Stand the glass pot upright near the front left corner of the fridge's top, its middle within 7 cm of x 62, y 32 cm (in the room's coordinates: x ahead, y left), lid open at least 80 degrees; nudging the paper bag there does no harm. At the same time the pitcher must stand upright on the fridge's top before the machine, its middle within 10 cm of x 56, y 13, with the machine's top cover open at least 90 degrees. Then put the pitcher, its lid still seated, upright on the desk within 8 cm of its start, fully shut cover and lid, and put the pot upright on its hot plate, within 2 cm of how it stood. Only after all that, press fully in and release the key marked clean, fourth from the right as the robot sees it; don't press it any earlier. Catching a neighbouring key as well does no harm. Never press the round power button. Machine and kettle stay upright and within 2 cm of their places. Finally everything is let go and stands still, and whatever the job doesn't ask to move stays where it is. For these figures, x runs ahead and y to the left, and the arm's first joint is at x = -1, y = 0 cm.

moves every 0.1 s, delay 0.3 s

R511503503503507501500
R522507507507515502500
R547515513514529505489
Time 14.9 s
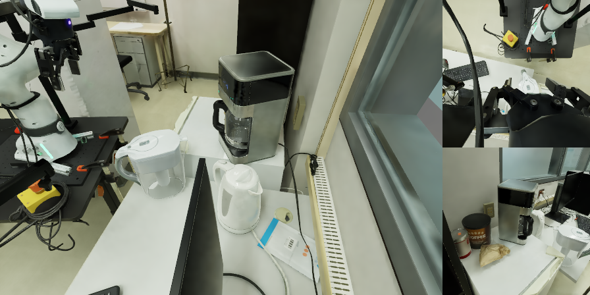C541 R402565389482598500498499600087e302494429

R569521514520541508489
R587529512523548511485
R597535508524551514493
R601540506524551517488
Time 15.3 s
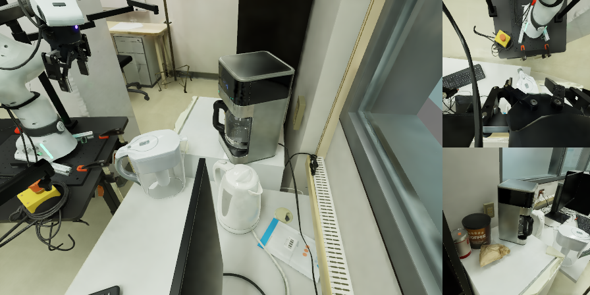C541 R409568395482597515519489597076e312492427

R601541506524551518493
R598542508525551519488
R594541510525550519493
R587540513525549519489
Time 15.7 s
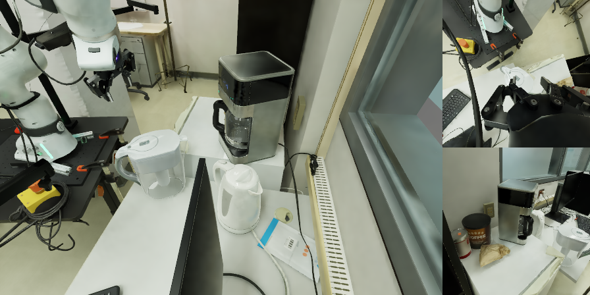C541 R435579401486586549566472569062e340491421

R582539516525549519494
R574537521526549519488
R567536526526550519494
R557534534524545517491
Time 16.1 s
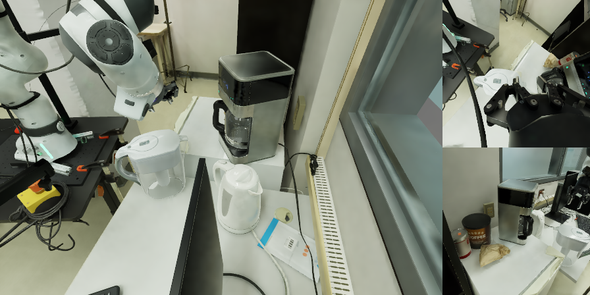C541 R460592407503568573595475520048e364497416

R547534542522541515500
R533527540514528511500
R522520536508517507500
R513509522503509504500
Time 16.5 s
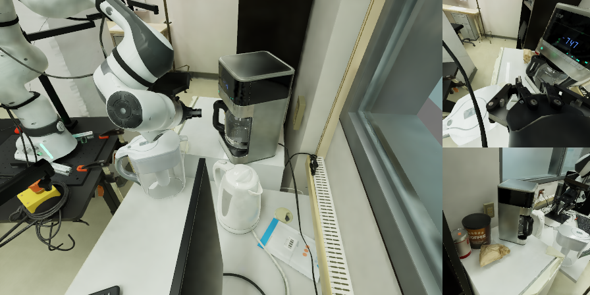C541 R479604416530550581595492470037e374503415

R508500509501505503500
R505497501501504502500
R504496498501504501500
R504496497501504501500
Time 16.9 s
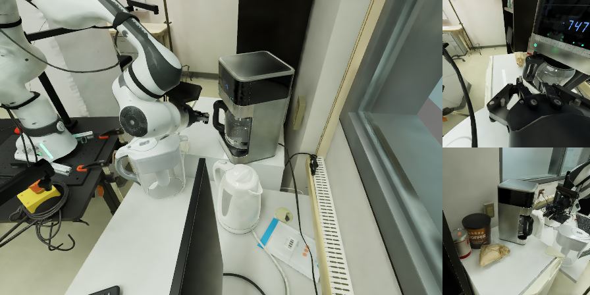C541 R484610426536547580591499460037e377504417

R504496498501504501500
R502496498
R501496499
R500497500
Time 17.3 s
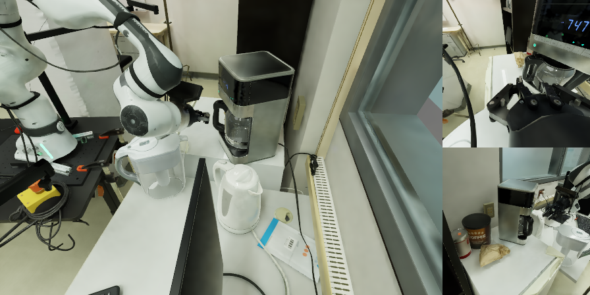C541 R484610426537547580591500458037e377504417

R499497500
R499498501
R498498501
R498499501
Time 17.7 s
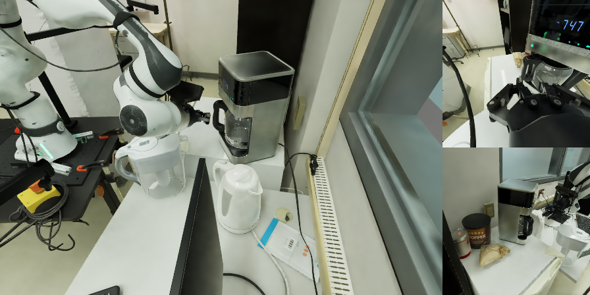C541 R485610425538547580590501456037e377504417

hold
hold
hold
hold
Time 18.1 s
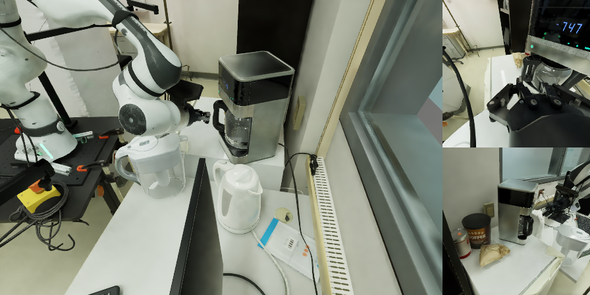C541 R485609425539547579590501456037e377504418

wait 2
R505507509
R510512518
R516521530
R522529538
R523533540
R524535537
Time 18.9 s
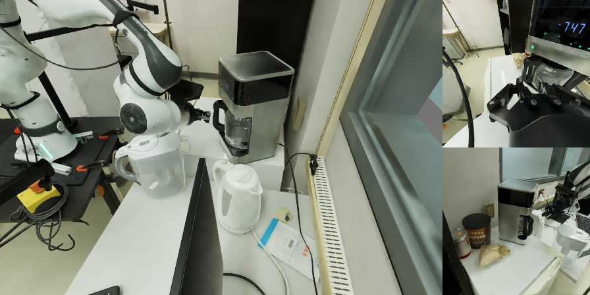C541 R486610429539546579589501455037e377504419

R524531531
R523527525
R522523520
R521520518
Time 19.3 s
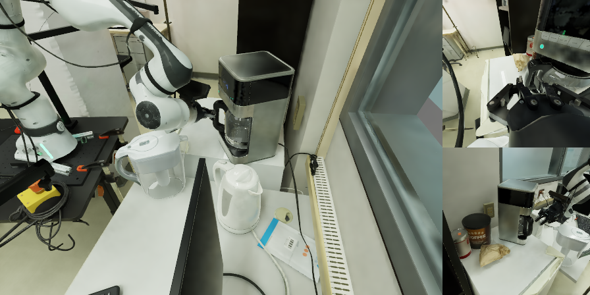C541 R490617442539547579589502455037e381507421

R517516512
R513513507
R511510502
R510508499
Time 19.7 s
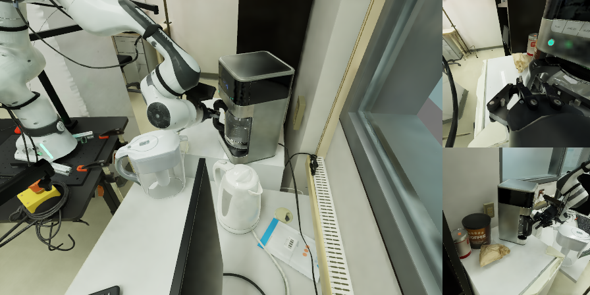C541 R494621448539547579589502455037e385509423

R509507499
R509507499
R507507499
R505506500
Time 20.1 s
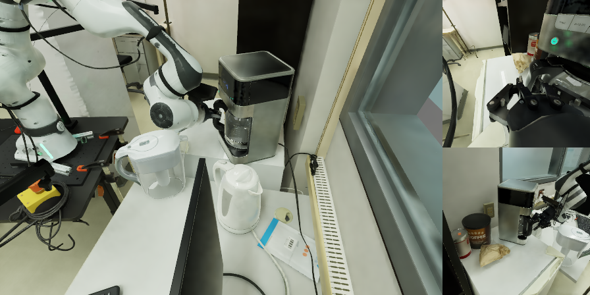C541 R495622448539547579589502455037e386510423

R503503500
hold
R500498501
R498497501
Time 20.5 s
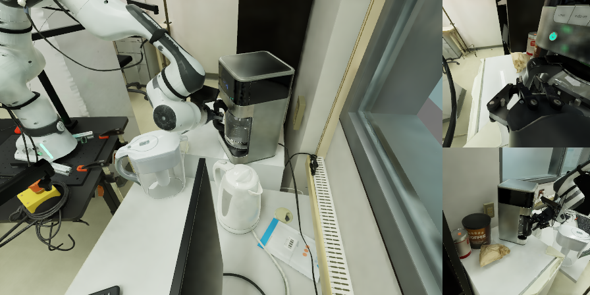C541 R497624448539547579590501456037e388512423

R498497501
R497497501
R497497501
R497498501
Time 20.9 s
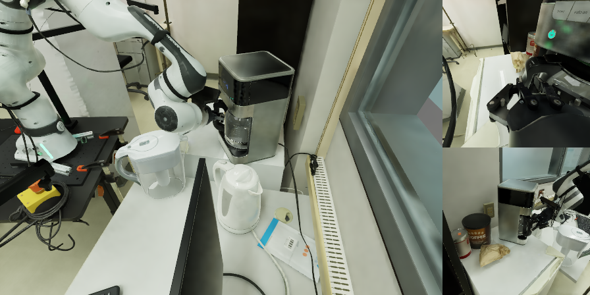C541 R497624448539547579590500456037e388512423

R497497501
R497498500
R497498500
R498498500
R498498500
R498499500
R498499500
R498499500500500500462
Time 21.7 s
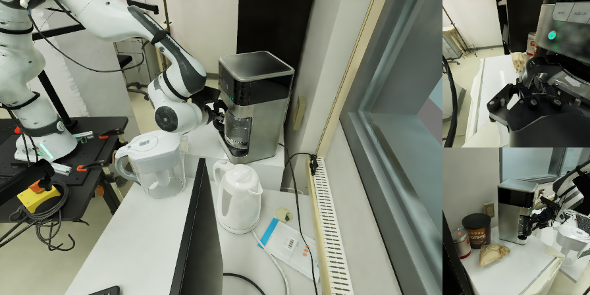C541 R497624448539547580590500456037e388512423

R498499500500500500462
R499499500500500500466
R499499500500500500476
R501499499499500500480
R501499499499500500480
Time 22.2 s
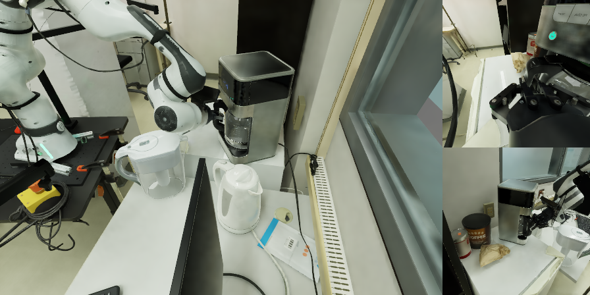C541 R496624448538547580590501456020e388512423

R501499499499500500480
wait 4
R500493499
R499488499
R486485496
R474483494
R461484492
R452486491500498499490
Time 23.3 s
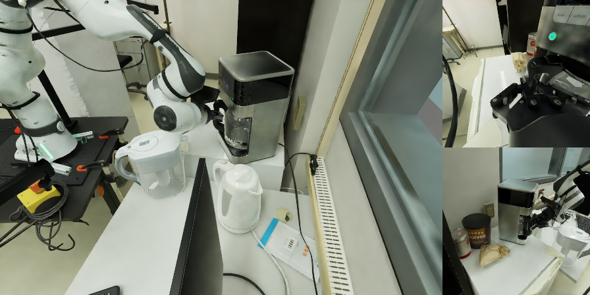C541 R496623448539547579590501456020e386511423

R446487490500496498490
R442488490501493497490
R439488495502491497490
R437488500502490497490
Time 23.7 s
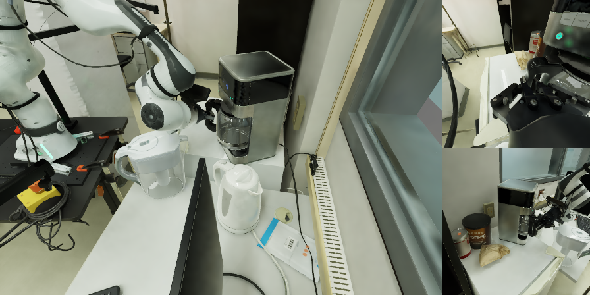C541 R485622444538549579590502456020e381506423

R439489517502489496490
R442489532502487496490
R448489551502485497490
R455490563502484497490
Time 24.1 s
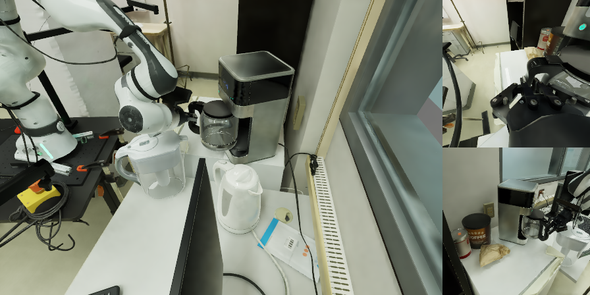C541 R468623443532550581592502462020e374501422

R467491576502482497490
R477493582501480497490
R492495587501479497490
R503498588500478497490
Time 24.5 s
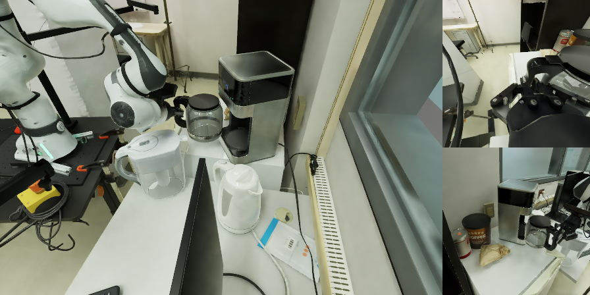C541 R453623458521548585597503475020e369498425

R513500589500478497490
R520504590500478498490
R523511587500479499490
R524516583500479499490
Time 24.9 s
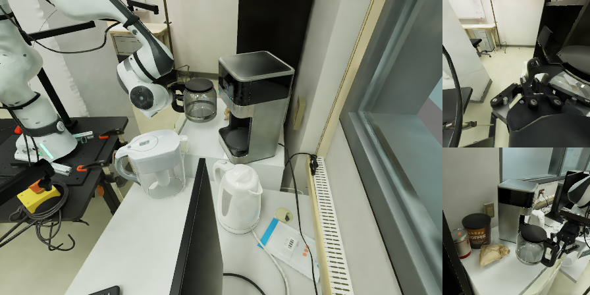C541 R448621485503547588600501496020e370499432

R522526562501484500490
R520532543501489500490
R518534522501494500490
R516532509501497500490
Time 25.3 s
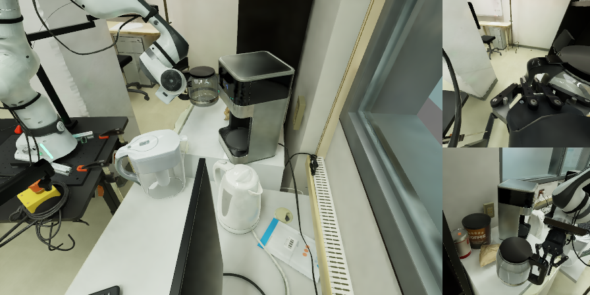C541 R450622510485548587599500517020e378504438

R514527505
R512523504502498498490
R511514505503498498490
R510508505503499498490
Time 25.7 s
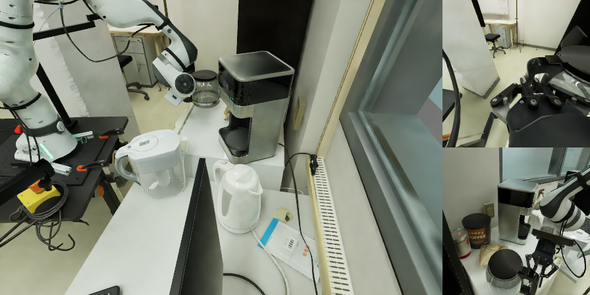C541 R452632514481549585598502520020e385511442

R510503505503499498490
R509501505503499498490
R509501505503499498490
R509501505503499498490
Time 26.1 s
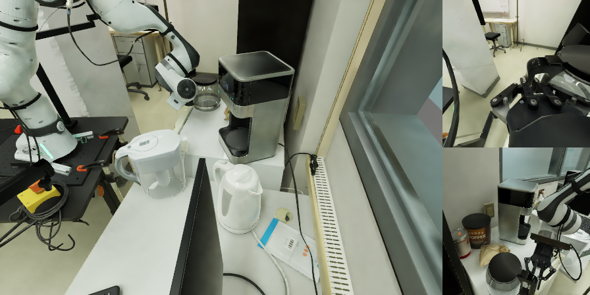C541 R453635514481549585598502521019e388513442

R508501505503499499490
R506501504
R503500502
hold
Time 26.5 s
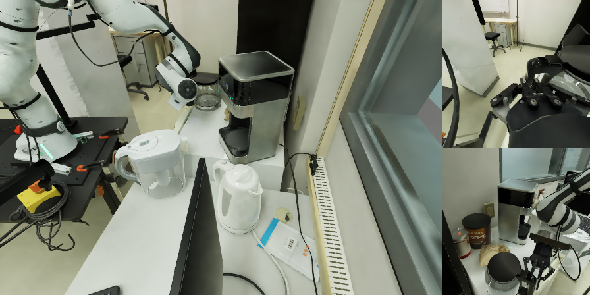C541 R454636514481548586598501521019e389514442

R498499500
R497499500
R497499500
R497499500
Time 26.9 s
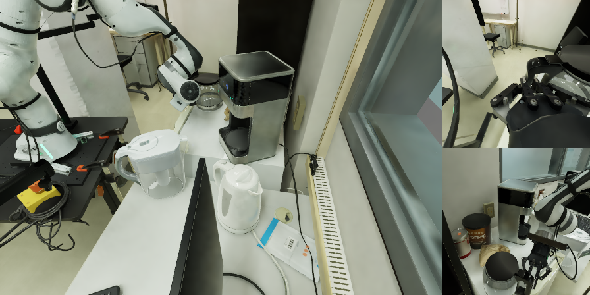C541 R456636515481547586598500521019e390515442

R497499500
R498499500
R498499499
hold
hold
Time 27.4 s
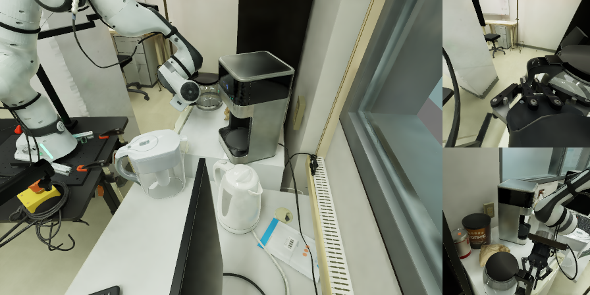C541 R455636515481547586598500522019e390516442

R499499499499500500516
R499499499499500500516
R499499499499500500516
R499501498499501500508
R498503498
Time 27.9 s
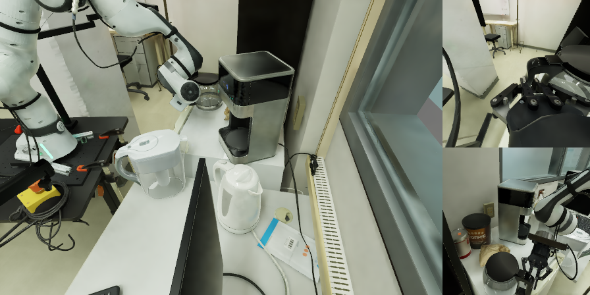C541 R455636515481546587598500522027e390516442

R498504497
R498504497
R498504498
R499503498
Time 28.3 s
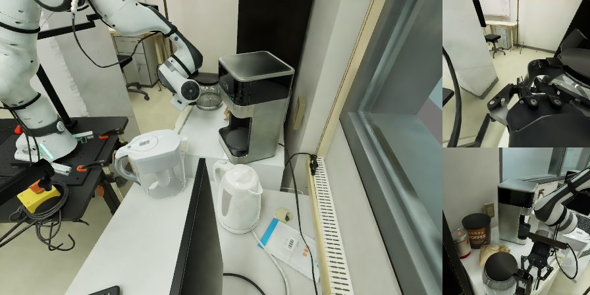C541 R455635516481546587598500522035e390515442

R500502499
R501501499
R503496492
R505491484
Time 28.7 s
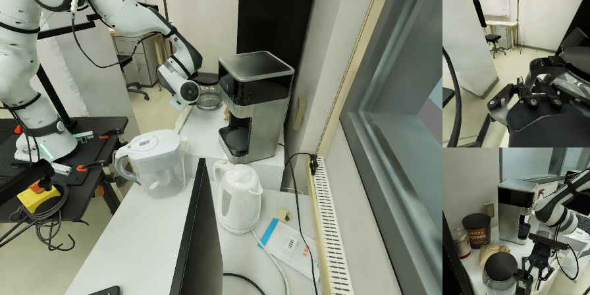C541 R454636515480546587598501522035e390515442

R506484474499502500500
R506478468499503500500
R505463471498514499507
R504450477497525498507
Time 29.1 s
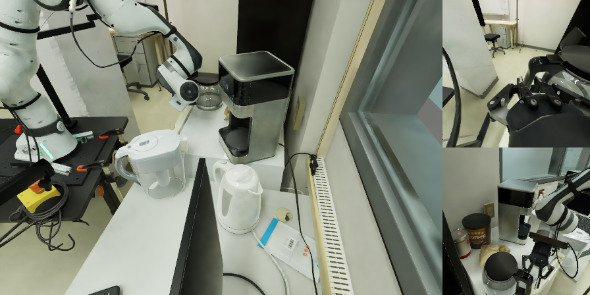C541 R456635512482547586598499520035e388513441

R507445487494534498513
R506445493491539499508
R509453503488540502518
R512462510486539505512
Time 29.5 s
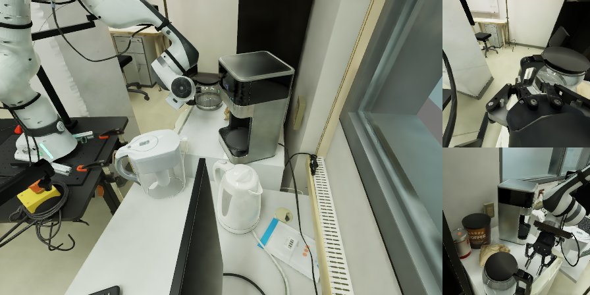C541 R462625503501550587600497500044e379506438

R519473516485538508522
R527481520485538509513
R532491522486536510524
R534499522488532509515
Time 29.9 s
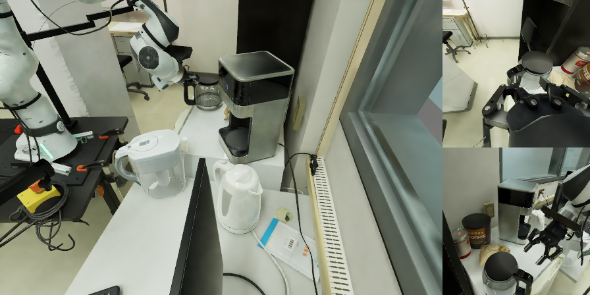C541 R467612503533563571592495461063e363496440

R531504520492523506511
R526517516496515504505
R521528512498508503500
R518526508499504502500
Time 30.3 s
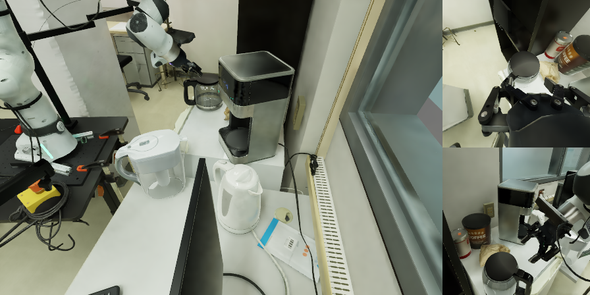C541 R473607507547575547575494434088e360496445

R515519508
R513511509
R511506509
R510504509
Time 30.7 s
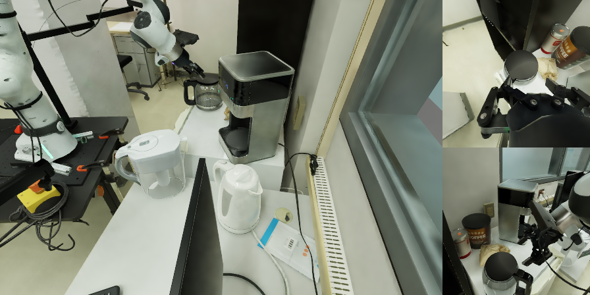C541 R475613507548577542571494429087e364498449

R510505509
R508505508
R506506506
R503504504
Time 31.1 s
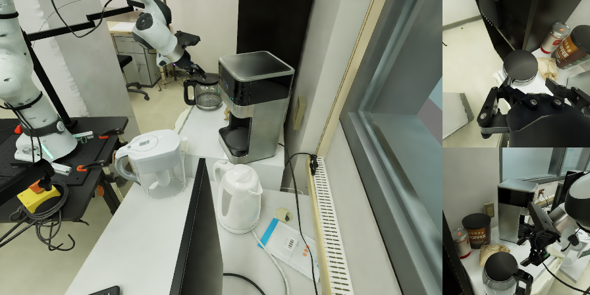C541 R477613508549577542570494429087e366499450

R501502503
R499499501
R498497500
R497497500
